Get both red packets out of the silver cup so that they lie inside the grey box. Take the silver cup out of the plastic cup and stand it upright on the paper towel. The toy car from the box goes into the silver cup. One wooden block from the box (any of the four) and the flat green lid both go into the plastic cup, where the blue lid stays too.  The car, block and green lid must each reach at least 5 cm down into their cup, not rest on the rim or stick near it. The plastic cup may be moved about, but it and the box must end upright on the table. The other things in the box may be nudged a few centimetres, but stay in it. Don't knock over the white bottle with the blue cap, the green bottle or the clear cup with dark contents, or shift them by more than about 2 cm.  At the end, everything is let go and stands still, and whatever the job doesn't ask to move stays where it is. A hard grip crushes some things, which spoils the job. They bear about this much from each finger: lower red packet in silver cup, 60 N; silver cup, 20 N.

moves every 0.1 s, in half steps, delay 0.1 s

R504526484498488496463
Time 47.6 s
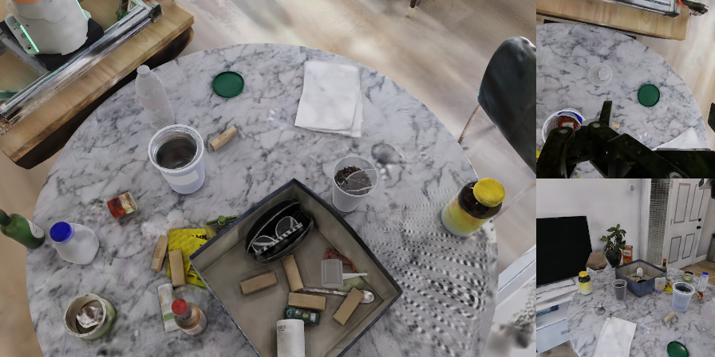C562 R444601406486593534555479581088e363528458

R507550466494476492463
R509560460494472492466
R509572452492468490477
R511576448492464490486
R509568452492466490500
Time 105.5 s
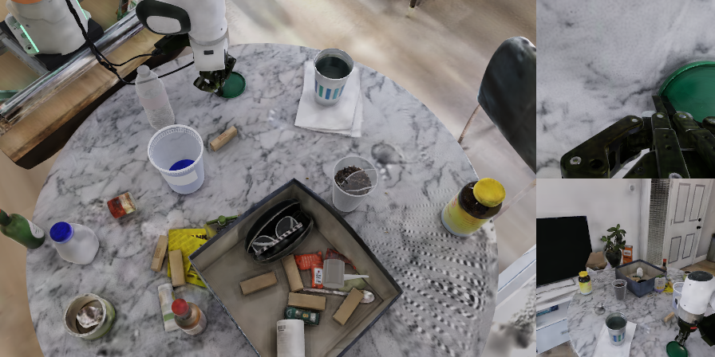C562 R469719429501600500566500575003e428552436

R494502500
R494502500
R494502500
R494502500
R494502500
R494502500
R494502500
R494502500
R494502500
R494502500
R494502500
R494502500
R494502500
R494502500
R494502500
R494502500
R494502500
R494502500
R494502500
R494468500
R494434500
R492398492
R492362484496500502497
R487334464492500504497
R485360468492498504497
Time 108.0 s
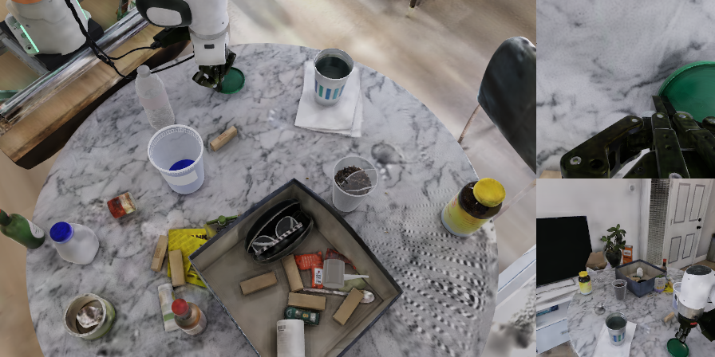C562 R469710427497600499567503575003e421546437

R479354463490498504497
R473352459488496506497
R471340449484496510497
R468334437482496510497
R475370451486496506497
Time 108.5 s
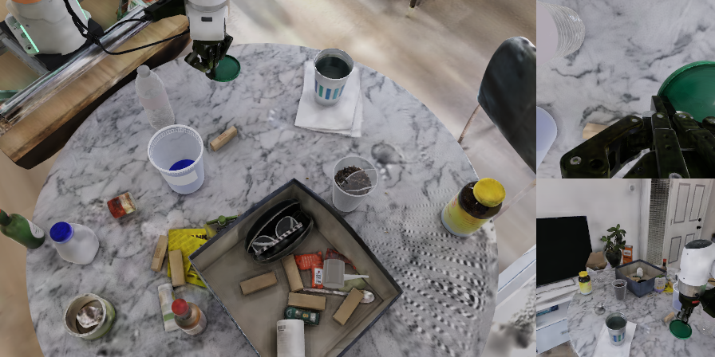C562 R467688419490599492566513574003e403534442

R475376445488498504497
R472400437488498506497
R468412421486496508497
R472426423488496508497
R472444417488496508497
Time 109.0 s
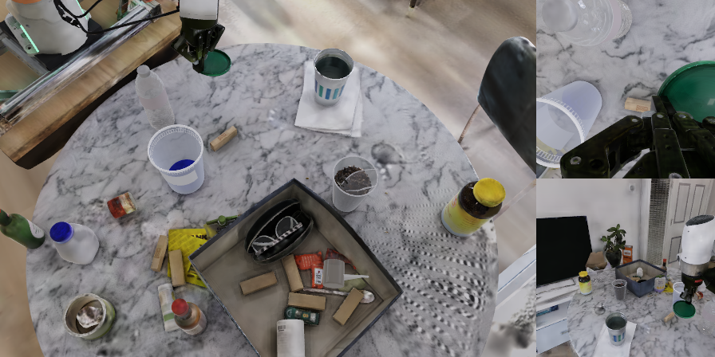C562 R462673407484597484565522572003e390530445

R472456413488496508497
R470464407488496510497
R470470403488496510497
R472476403488496510497
R476480403488496510497
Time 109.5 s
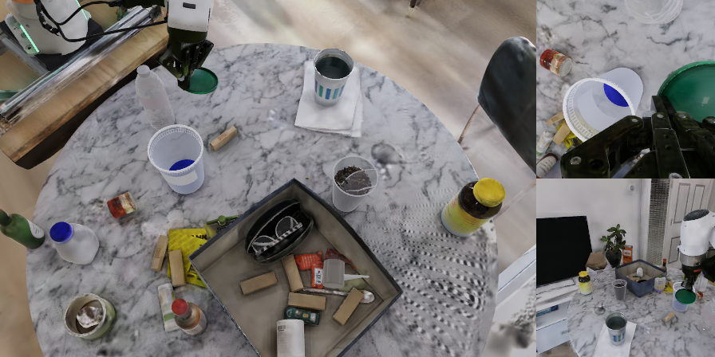C562 R456670391479595476563532570003e389530443

R476484403486498512497
R477484401484498514497
R480484404482498516497
R486484426486500512497
R490484436486500510497
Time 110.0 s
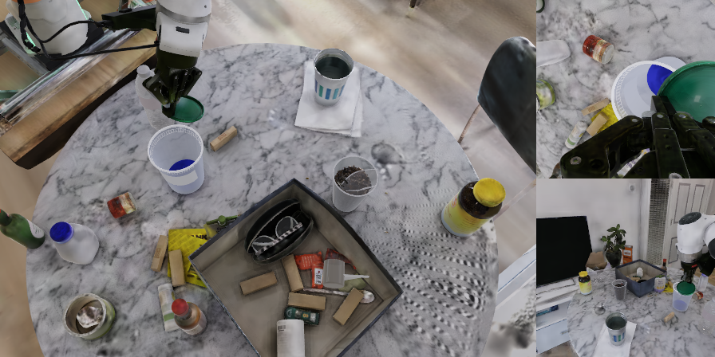C562 R451670374471590467559544568003e393531439

R493482444486500510497
R493480448486500510497
R493480454488502508497
R495482460490502506497
R497482466492502504497
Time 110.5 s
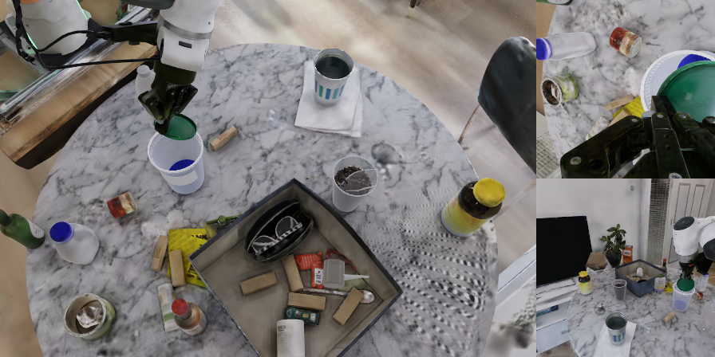C562 R449670366465585461556552565003e397533436

R497480470492502504497
R497480474492502504497
R497480474492502504497
R499480476492500502497
R499480480494500502497
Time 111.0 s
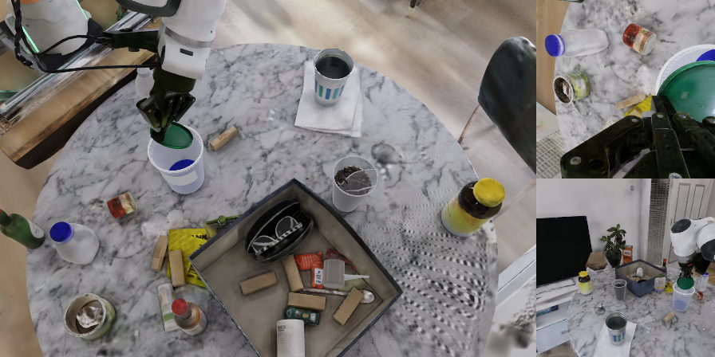C562 R448670361462583458554556563003e399534435

R502480486
R502480492
R504480494
R504480494
R504480494
R502480496
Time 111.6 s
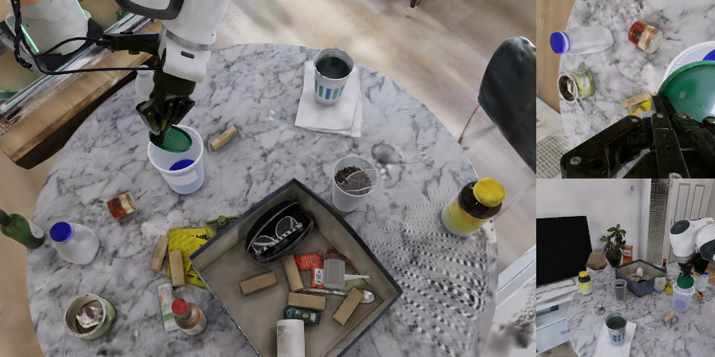C562 R448669360462582457553557562003e399534435

R500484500
R498488504
R498492506
R498494506
R496498506
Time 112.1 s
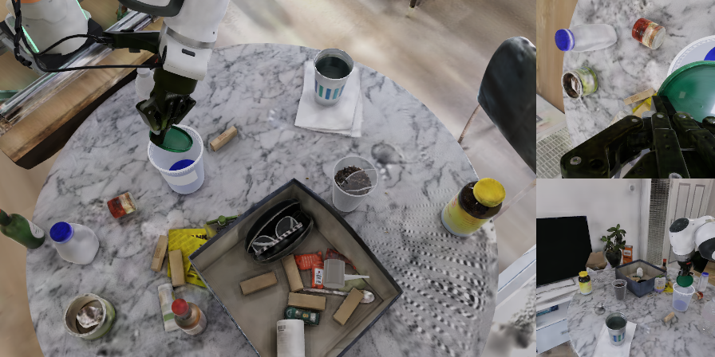C562 R448667359462582457554558561003e399534435

R496500504
R494502504
R496502504
hold
hold
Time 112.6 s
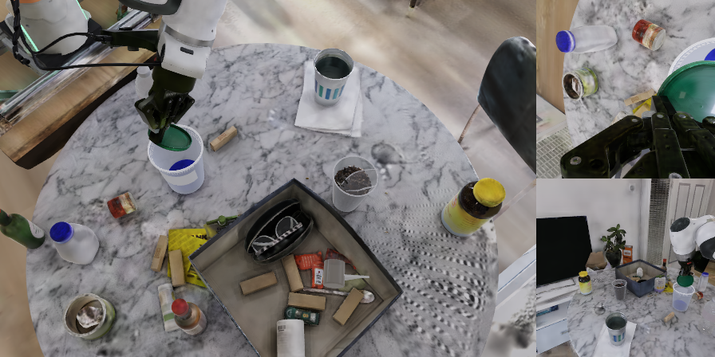C562 R447667360462582457554558561003e398534435

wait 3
R500524500
R498548502
R498568502
R502584498
R504588494
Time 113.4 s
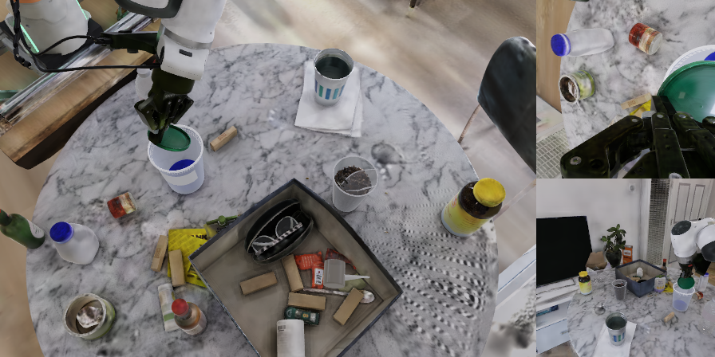C562 R446672361462582457553558562003e400535434

R506584490
R508570488
R510558484
R512548482
R514544482
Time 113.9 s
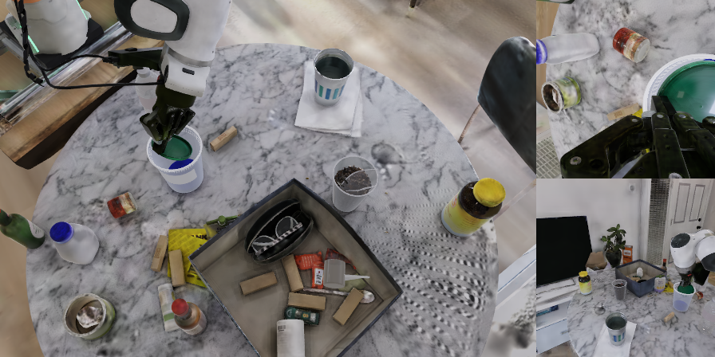C562 R445683362462582457553557562003e406538431

R512536482
R512534484
R512532484
R512534484
R512536484
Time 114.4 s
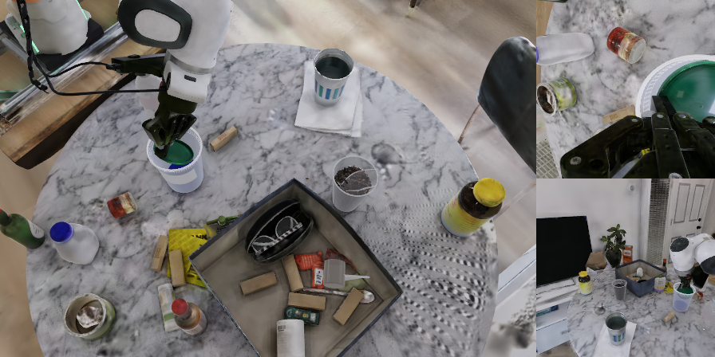C562 R446686362462582457553557562003e409540430

R512534484
R512528484
R512522484
R512518484
R510516486
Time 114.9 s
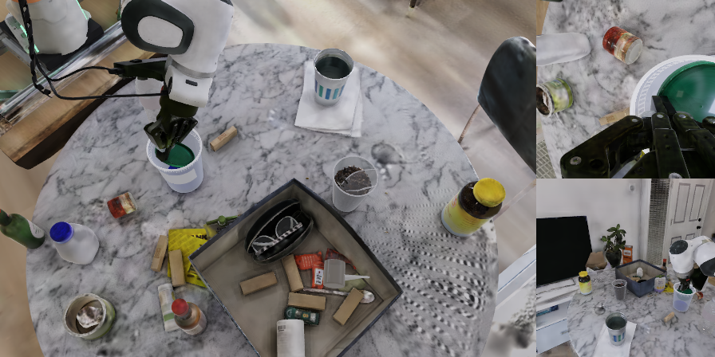C562 R446689362462582457553557562003e411541428

R508514488
R506512492
R506506498
R504502500
hold
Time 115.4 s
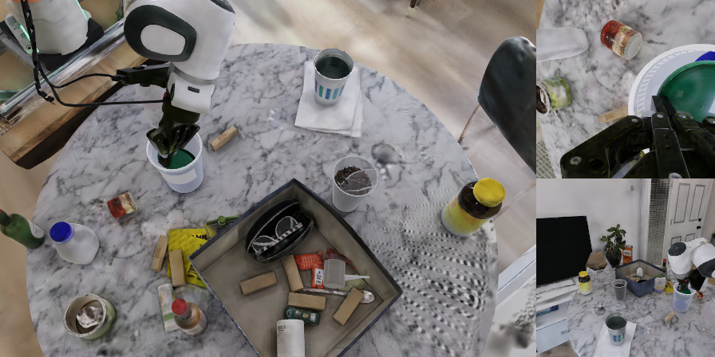C562 R447691360462582457554558562003e413543427

R498496502
R498496502
R498496502
R498496502
R498496502
R498496502
R498496502
R498496502
R498496502500500500514
R498496502500500500511
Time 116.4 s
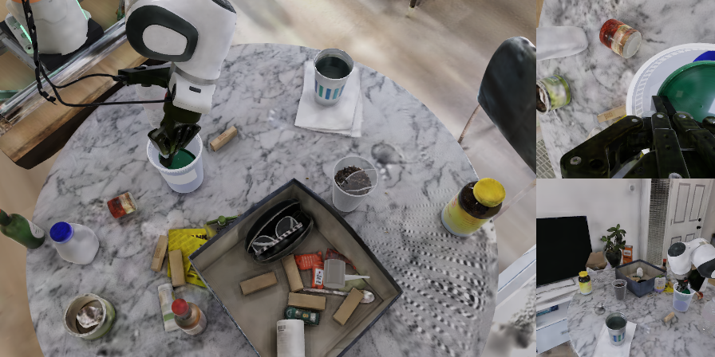C562 R447691360462582457554558562004e413543428

R498496502500500500509
R498496502
R496498502
R496498502
R496500502
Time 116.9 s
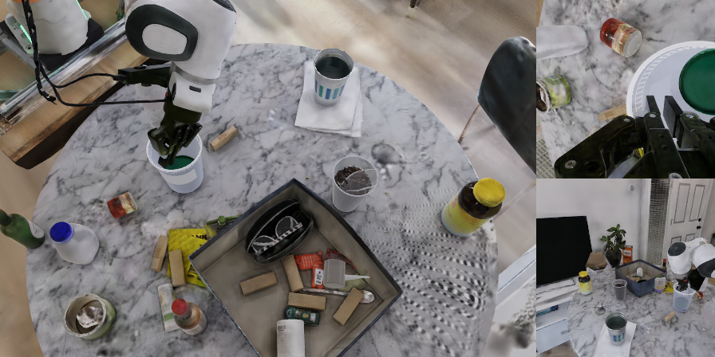C562 R447691360462582457554558562013e413543428

R496500502
hold
hold
hold
hold
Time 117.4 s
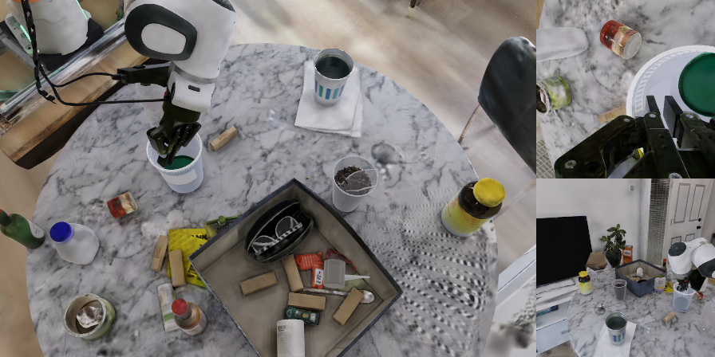C562 R447691360462582457554557562013e412542428

R500494500
R500490500
R502460504
R504432506
R508398506
R512376508
R516396502504514496500
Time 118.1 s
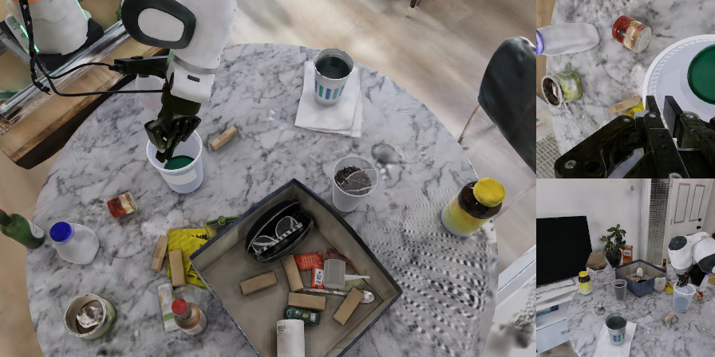C562 R449679359462581455554559560013e408539431

R520426493504526492500
R524464481504538488500
R531490469502544486500
R537506455502548484500
R543518447500552484500
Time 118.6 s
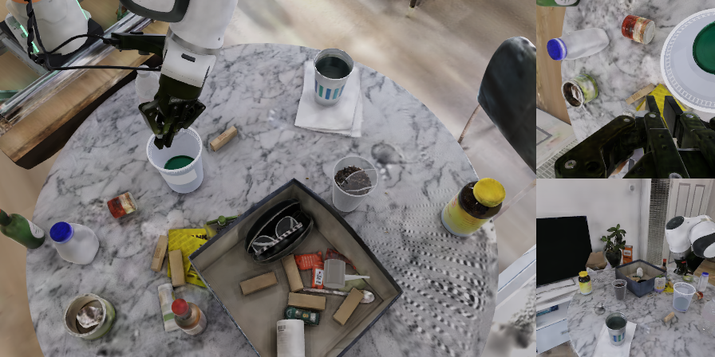C562 R452667356462584463570553548013e402536433

R547526441500554486500
R548530439500554486500
R552532439500554486538
R552532439498554486538
R552530439498556486534
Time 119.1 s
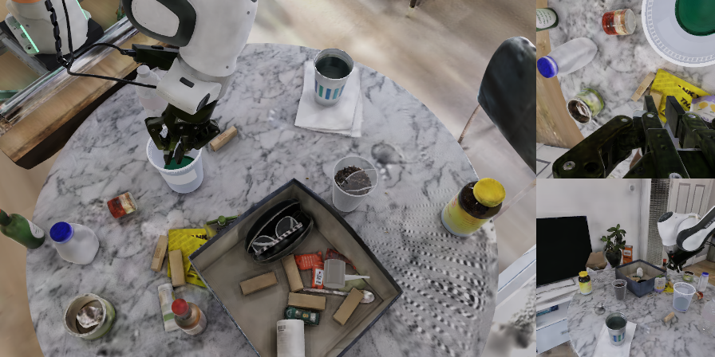C562 R458669347461588474587544521026e409541428

R552530439500556484525
R552530439500554484515
R552530439500554484506
R552530439500554484500
R555532441500554484500
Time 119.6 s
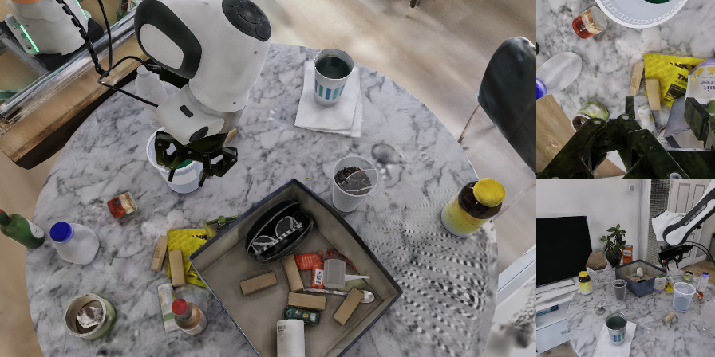C562 R465670338465592484594534490051e415547422

R555532441500554484500
R555532441500554484500
R555532441500554484500
R555534441502554484500
R557534441502554482500
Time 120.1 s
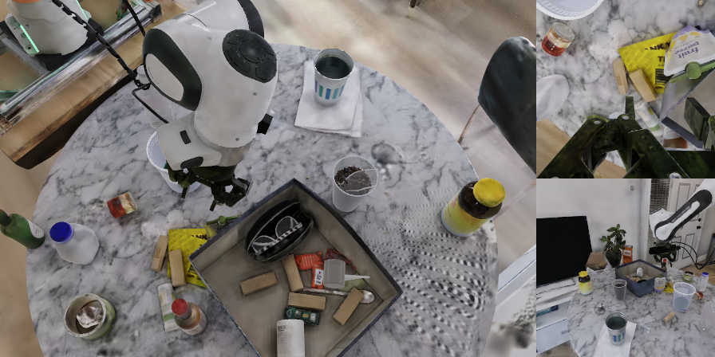C562 R472671328472596492589523459051e420554415

R557534441502554482500
R556534439502554482500
R555534441502554482500
R555534441502554482500
R555534441500552482500
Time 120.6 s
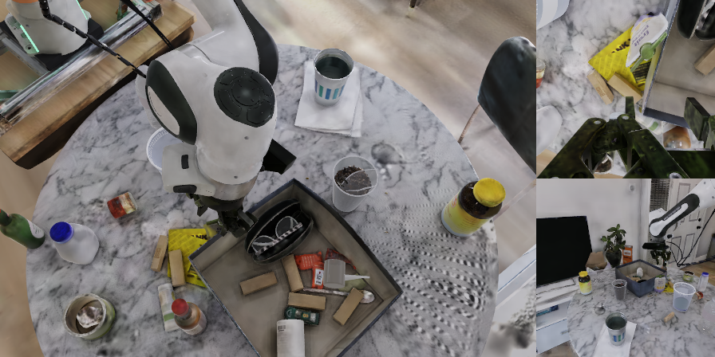C562 R479673317483598498571511430051e423563408

R555536443500552482500
R555536445502552482500
R553542449501554480500
R549544451501554480500
R545556453502548482500
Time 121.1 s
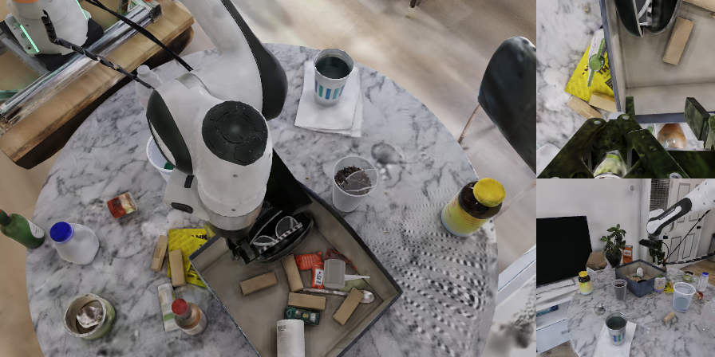C562 R485675309492600499548503412051e424571403

R545564453500544482500
R541588459500530486500
R537606465500518490500
R533614471502510492500
R529608479502506492500
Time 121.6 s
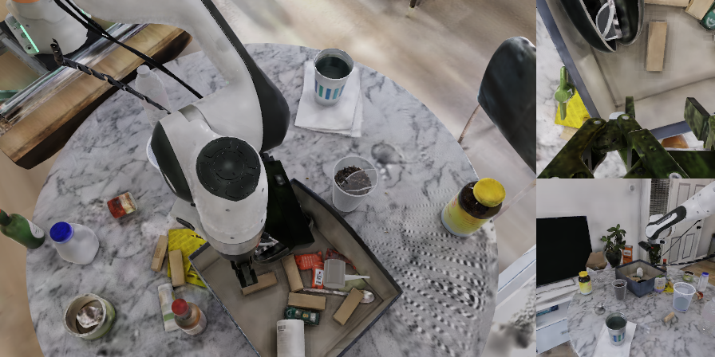C562 R489685304496600499532501405051e426580399

R528596483502506492500
R524580485502504492500
R524566489502504492500
R522556489502504492500
R522550491502504492500
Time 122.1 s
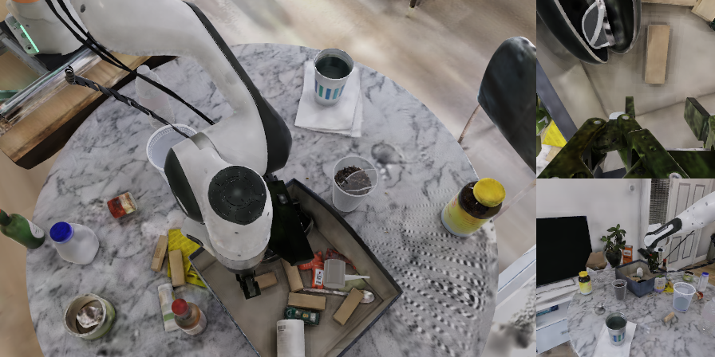C562 R490696303496600499532500405051e427588396

R520548493502504492500
R520548493502504492500
R518548496504504492500
R518548496504504492500
R516542494504504492500
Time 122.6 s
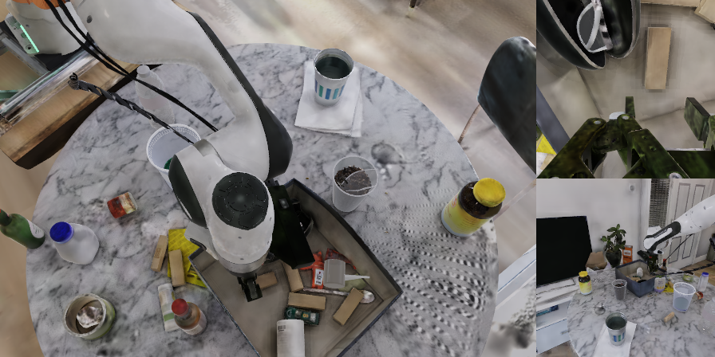C562 R490700303496600499532500405051e428591395

R516536494502504492500
R516530496502504492500
R518528496502504492500
R516528498504504492500
R516528498504504492500
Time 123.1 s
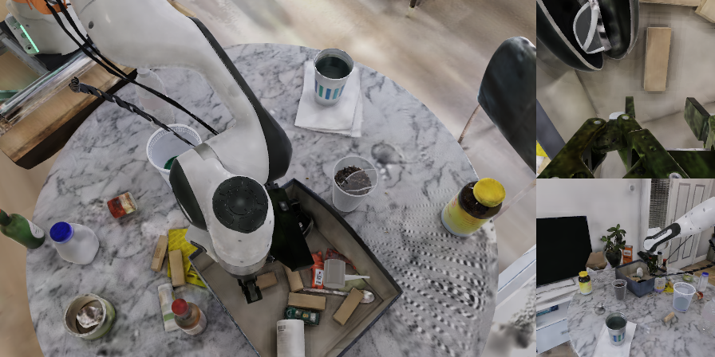C562 R490702303497600499531500405051e428593395

R512526498502502494500
R508518496
R506510498
R504500500
R502496500
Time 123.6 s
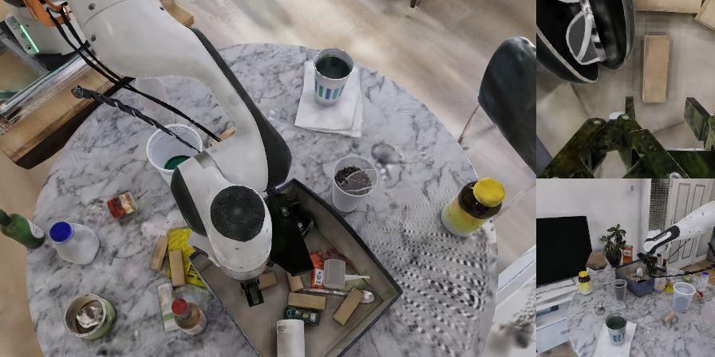C562 R492706302499600500530500405051e427596394

R500494500
R498496502
R496498502
R496498504
R496498504
R496498504
R496498504
R496498504
R494516502
R494534500502496500500
R492548498502494500500
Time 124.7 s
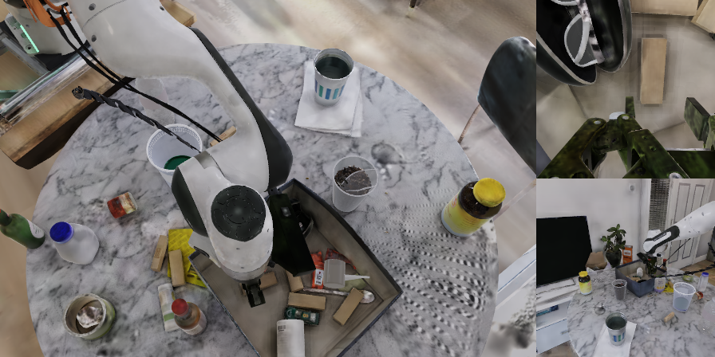C562 R492706302500600500530500405051e427597394

R494554496500494500500
R500544492
R506536488
R510530488
R512526488
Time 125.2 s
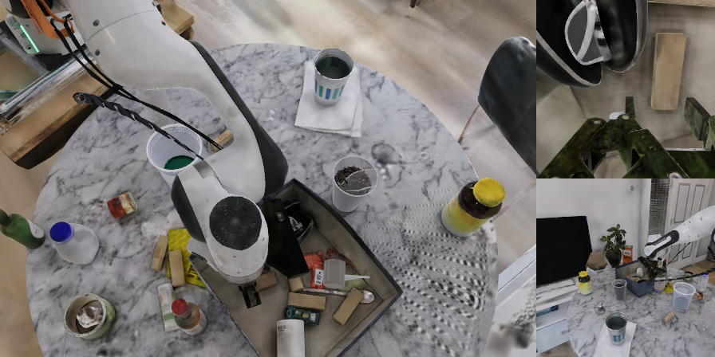C562 R490713303499600502532502405051e427601393

R510526486
R510524486
R510524486
R510524486
R510524488
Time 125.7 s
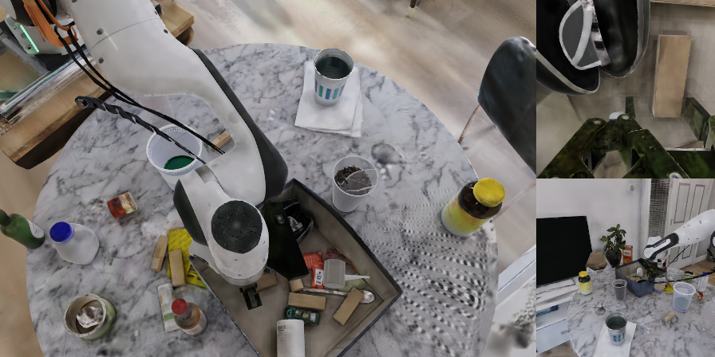C562 R490716303499600502532502405051e427604392

R510518488
R508514488
R508508488
R508506488
R508506488
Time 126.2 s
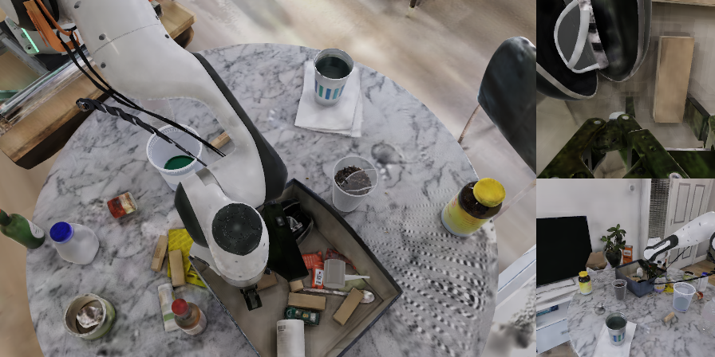C562 R490718303499600502532502405051e427605392

R508506488
R506506490
R504506492
R502504496
hold
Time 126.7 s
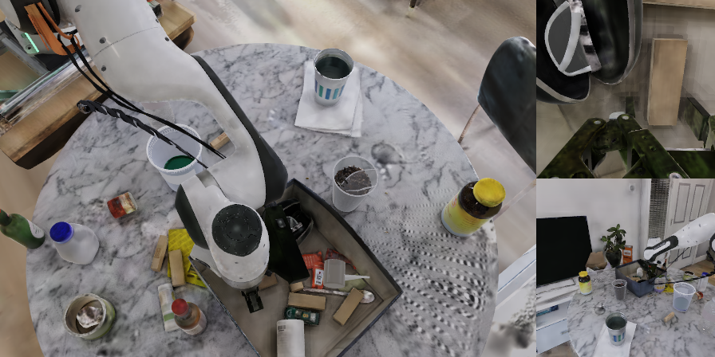C562 R491719302500600500533500405051e427607392

hold
hold
hold
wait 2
R498498502500498500460
R498498502500500500460
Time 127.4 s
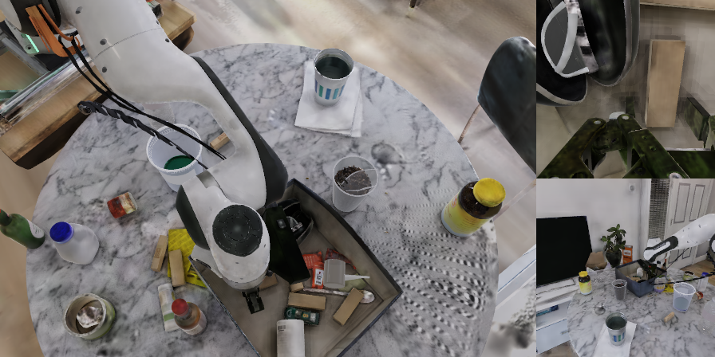C562 R492719301500600500533500406043e427607392

R498498502500500500460
R498500502500500500462
R496500502502500500472
R496500502502500500475
R496500502502500500475
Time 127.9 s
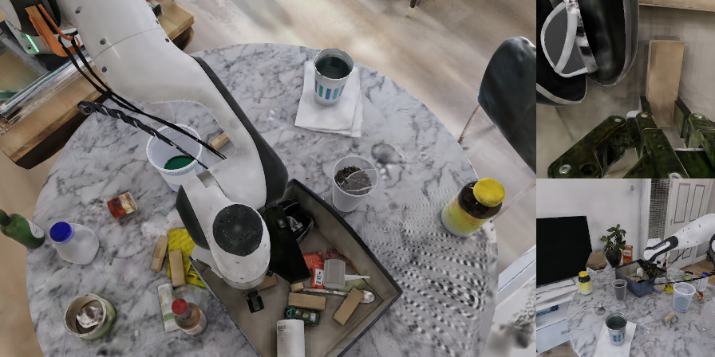C562 R492719301500600500533500406025e427607392

R496500502500500502475
R496500502
R496500502
R498500504
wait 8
R496474502
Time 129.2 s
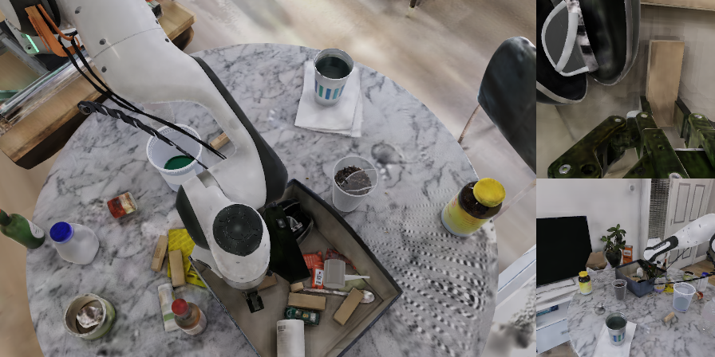C562 R492719301500600500534500406025e427606392

R494448500
R494402498
R496360496
R496334500
R492324506
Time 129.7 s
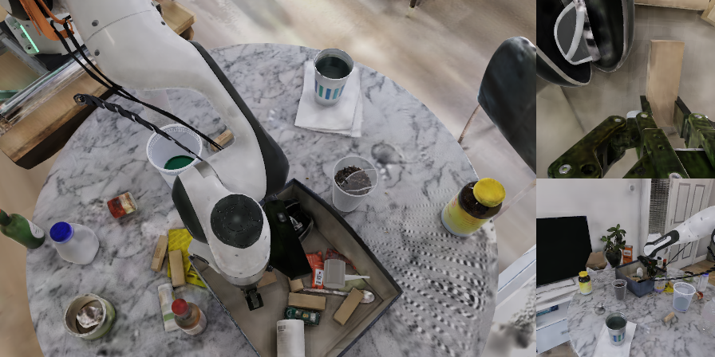C562 R491705300500600499533499406025e427596394

R479342527500498504490
R467364543498494508490
R452404565494488514490
R444436581490484518490
R440454586489480520490
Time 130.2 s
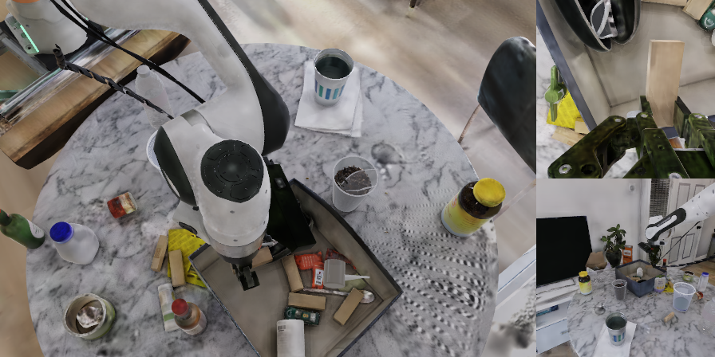C562 R487682306493600497537499407025e425576401

R438466588484480518490
R438468586484480516490
R438466584484482516490
R454468561486488510490
R457466559486488508490
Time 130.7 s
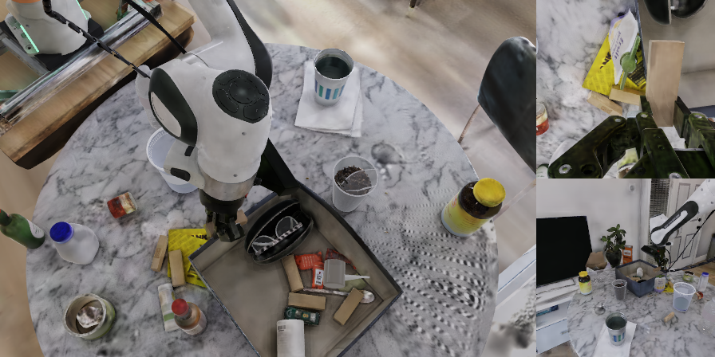C562 R475678322479597488549500413025e424559414

R457466557484486510490
R454464563484482512490e472436571
R469468551486486508490
R471466555486486506490
R469466555484484508490
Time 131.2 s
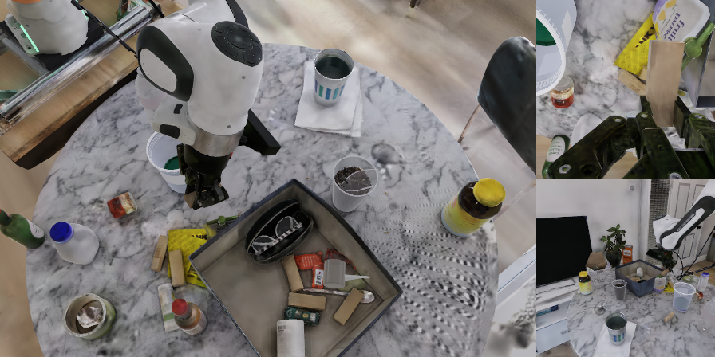C562 R466676334471593479557500418025e420549425

R461464559482482510490
R473466545486486506490
R475466549486486506490
R473462549486484506490
R469462553484484508490
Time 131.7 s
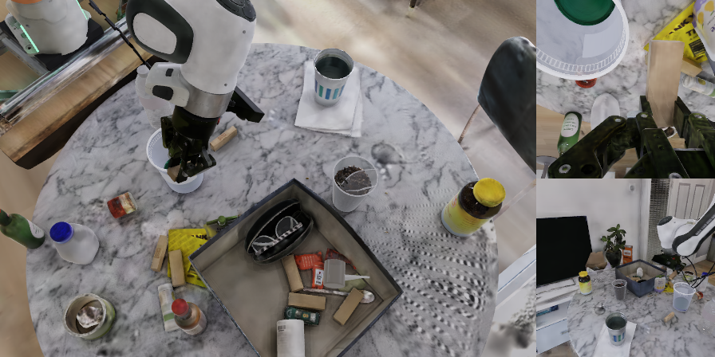C562 R457673346463588469565501424025e414542433

R479464545486486506490
R483464540488488504490
R485464530490490504490
R487464522490492504490
R490464516490494504490
